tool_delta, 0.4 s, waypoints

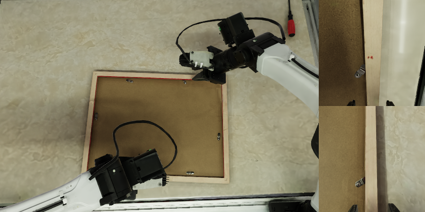R 115 708 288, -58 81 2, 3 -1 100, 33. L -88 708 -22, 1 100 0, -5 0 -100, 31. Camera 758, 0 97 25, 100 0 0

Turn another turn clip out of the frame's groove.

R486500522501498502499 L496502532499497500501
